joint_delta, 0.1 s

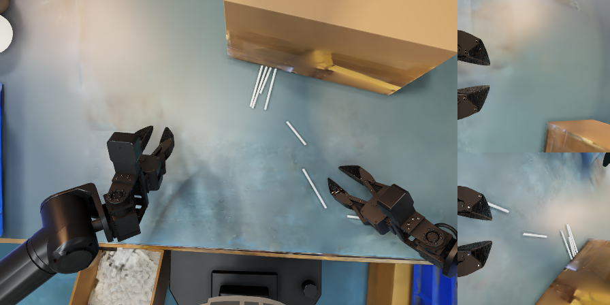R joints -5 -87 58 -129 -51 5 -8, 293 -211 51, 49 50 -72, 72 -69 0, 31. L joints 5 58 -30 -133 77 27 55, 388 203 79, 69 -5 -72, -8 -100 0, 29. Camera 298 -3 871, 5 5 -100, 2 -100 -5

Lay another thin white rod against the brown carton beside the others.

R523453523529554427565501 L500500500500500500500501
